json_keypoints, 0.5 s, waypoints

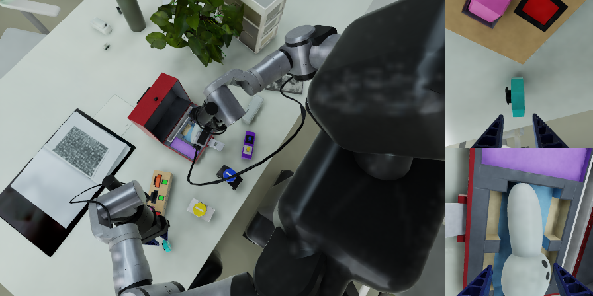R 408 -41 65, 29 12 -95, 92 23 31, 59. L 280 377 65, -36 20 -91, -49 -87 1, 30. Camera 154 190 918, 15 -22 -96, -83 -56 0
{"right": {"points": [373.6, -54.7, 179.4, 372.2, -49.7, 53.2, 444.7, -31.6, 77.7]}, "left": {"points": [324.1, 353.0, 173.7, 268.1, 355.5, 64.8, 292.7, 398.8, 64.5]}}

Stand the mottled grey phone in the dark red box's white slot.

{"right": {"points": [311.1, -186.2, 206.4, 281.8, -167.8, 78.1, 389.8, -198.8, 100.0]}, "left": {"points": [324.4, 352.7, 173.7, 268.2, 355.5, 64.8, 292.7, 398.6, 64.6]}}
